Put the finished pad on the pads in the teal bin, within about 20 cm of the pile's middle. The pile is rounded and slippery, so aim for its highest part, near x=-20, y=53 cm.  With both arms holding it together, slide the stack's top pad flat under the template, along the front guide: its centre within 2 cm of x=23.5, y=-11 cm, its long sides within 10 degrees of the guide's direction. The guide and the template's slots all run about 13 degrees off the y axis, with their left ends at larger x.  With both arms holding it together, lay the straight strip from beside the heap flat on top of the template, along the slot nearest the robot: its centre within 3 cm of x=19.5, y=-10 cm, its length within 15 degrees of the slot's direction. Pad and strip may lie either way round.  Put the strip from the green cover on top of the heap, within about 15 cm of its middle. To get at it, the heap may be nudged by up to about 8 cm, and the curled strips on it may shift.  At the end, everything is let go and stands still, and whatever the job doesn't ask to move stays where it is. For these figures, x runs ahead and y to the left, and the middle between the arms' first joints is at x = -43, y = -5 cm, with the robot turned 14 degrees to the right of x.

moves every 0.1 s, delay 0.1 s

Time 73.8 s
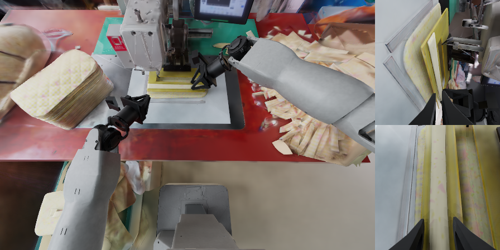C570 R505620338427567487501519598036e607565257 L463613321542532585509405531006e437603167

R517477500 L496489489
R522480505501507499500 L498493493
R523486508501511499500 L498493494
R523496509501516500500 L498491494
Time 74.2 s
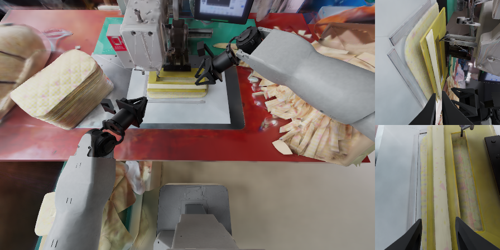C570 R512610341426568495509517598037e613564254 L461611318542532585509405531006e435602163

R524507508501518500500 L499492493
R524513504500519499500 L499492493
R524513504500519499500 L499492494
R522508506501518500500 L498492494
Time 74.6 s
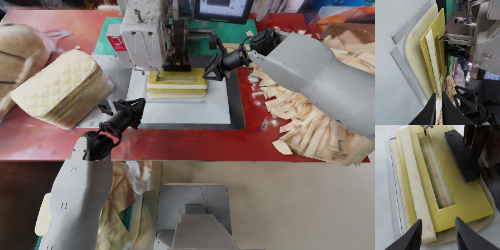C570 R521611346428568517536514592037e619567247 L460610316542532585509405531006e435601161

R522507508501518500500 L498492493
R522508507501519499500 L499492493
R521510506501519499500 L499492493
R519510505501518500500 L499492494
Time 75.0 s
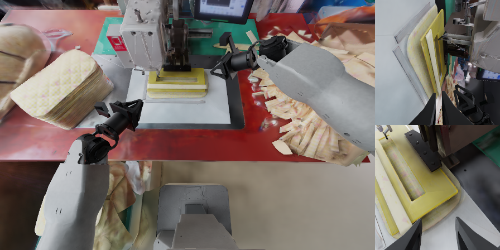C570 R530611352437567539560510580037e621572239 L458609313542532585509405531006e434601159

R518511506500518500500 L498492494
R515512508500518500500 L498492494
R509511510500518501500 L499492493
R505513511500518501500 L499492493
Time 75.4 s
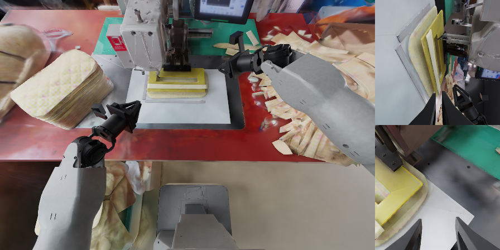C570 R539612358451566557579507560037e617579232 L457608311542532585509405531006e433600157

R504514513500518501500 L499492493
R503515514500518501500e476515496 L499492494
R504516515500519501500e476513499 L499492494
R504513516501518500495 L499492494
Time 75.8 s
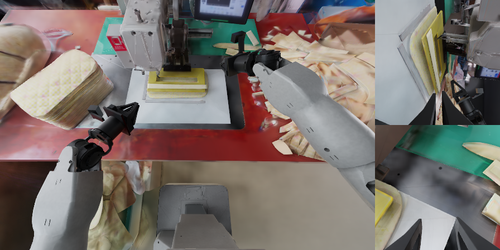C570 R542617365468565569593507537037e607586231 L456607309542532585509405531006e432599155

R507511518502519500495 L499492493
R502512519502518501495 L498491493
R500514520501518501500 L499492493
R499513520501515501500 L499492495
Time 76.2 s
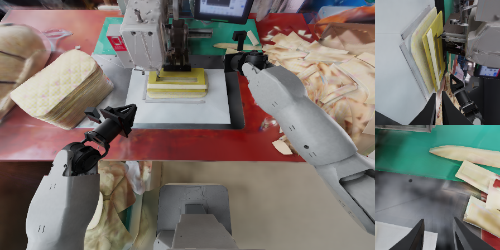C570 R547620374489563577599505511031e596590232 L454606307542532585509405531006e432598153

R498509519501511501500 L500493496
R498506516501507501500 L501493497
R502501516502506500500e489496511 L502493497
R504501513502505500500 L502494498
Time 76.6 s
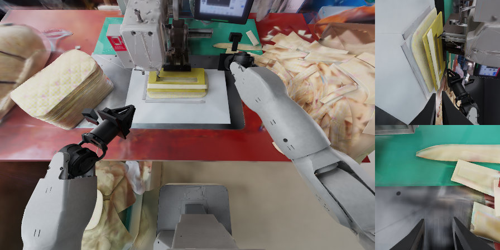C570 R547624380497562579600506498031e587591235 L454606306542532585509405531006e431598151

R503501510501504499500 L501494499
R501503507500503500500 L501494499
R497502508501502500500 L501494499
R498502508501503500500 L502494498
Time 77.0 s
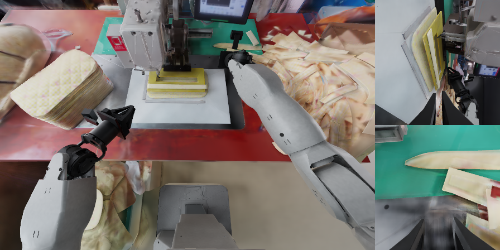C570 R548625384502561579600506493031e584589238 L454605305543532585509405531006e431598151

R500502508501503500500 L501495499
R499501505 L500497499
R500500502 L500498500
L500498500
